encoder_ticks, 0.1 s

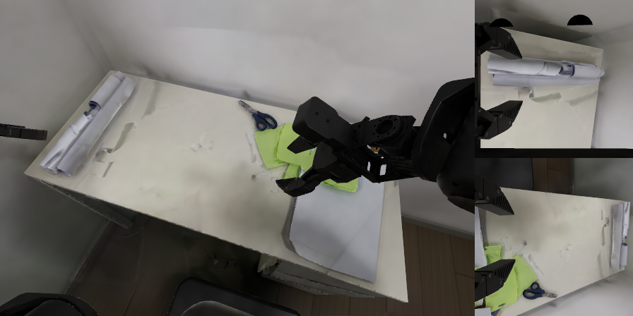R joints -103 -46 77 -121 -83 69 20, 409 -5 235, 16 49 -86, 99 -8 13, 79. L joints 48 70 79 -94 33 78 -60, 344 667 177, 52 -11 -85, 2 -99 14, 79. Camera 143 28 701, 48 14 -87, 29 -96 0
872,1529,2923,670,1099,2836,2278,79,2598,2848,2945,981,2427,2938,1369,79

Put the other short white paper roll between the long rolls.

872,1529,2923,670,1099,2836,2278,80,2617,2836,3009,908,2409,3008,1343,80
